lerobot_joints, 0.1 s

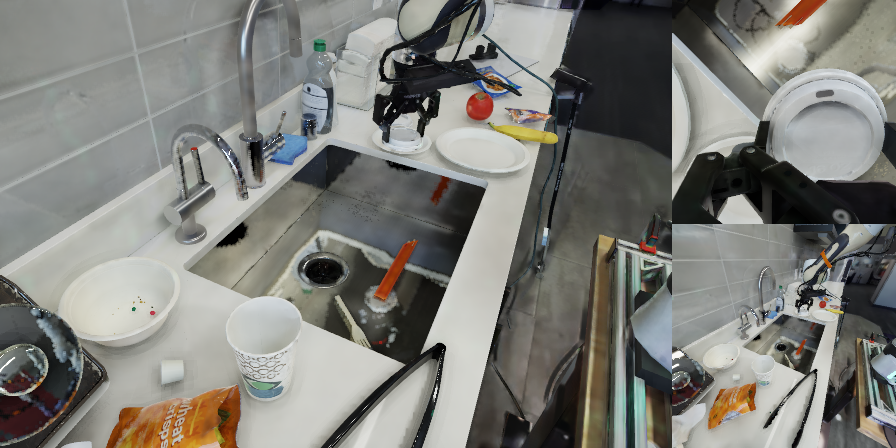R joints -32 27 7 -114 -6 140 17, 545 -263 252, -3 0 -100, 64 76 -2, 83. Camera 272 604 695, 35 -71 -61, -88 -48 6
{"j1.pos": -32.5, "j2.pos": 27.1, "j3.pos": 7.2, "j4.pos": -114.0, "j5.pos": -6.0, "j6.pos": 140.5, "j7.pos": 17.1, "grip.pos": 93}

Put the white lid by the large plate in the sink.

{"j1.pos": -29.7, "j2.pos": 26.0, "j3.pos": 7.6, "j4.pos": -117.1, "j5.pos": -6.3, "j6.pos": 143.8, "j7.pos": 20.3, "grip.pos": 48}
